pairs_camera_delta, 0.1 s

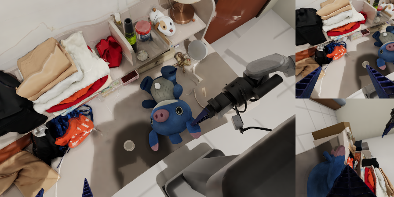R 167 95 696, -75 66 5, -36 -35 -87, 0. L -204 216 464, -18 -56 81, 98 -20 9, 103. Camera 854, 0 -33 -94

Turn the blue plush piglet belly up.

R: position x=+8 y=+7 z=+17 rotation rx=+0.2 ry=+0.2 rz=-0.1
